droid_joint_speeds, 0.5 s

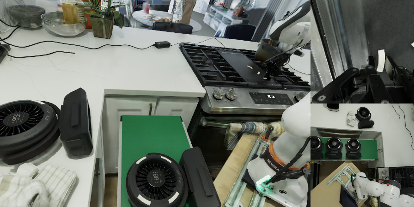R joints -38 11 -32 -119 8 128 65, 205 -534 59, -1 0 -100, 65 -76 -1, 24. Camera 180 637 486, 44 -64 -63, -74 -66 15

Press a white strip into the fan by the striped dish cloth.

[0.00, 0.01, 0.00, 0.00, 0.00, 0.00, 0.00, 0.86]
